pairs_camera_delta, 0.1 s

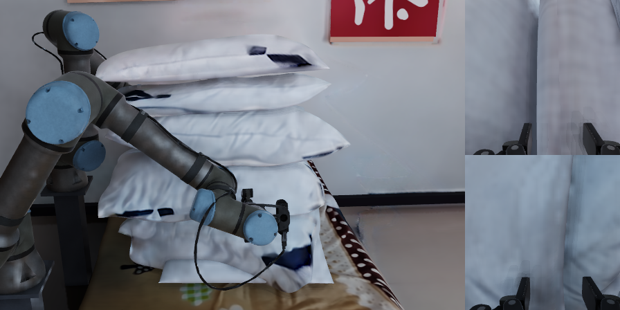R 36 157 1423, -7 0 100, 4 100 0, 53. L -151 -19 1875, 50 58 -65, 4 -76 -65, 52. Camera 950, 0 -94 -35

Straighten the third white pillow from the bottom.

R: position x=-1 y=+1 z=+11 grip=-1 | L: position x=+0 y=+5 z=-7 rotation rx=+0.1 ry=-0.2 rz=-0.4 grip=+1
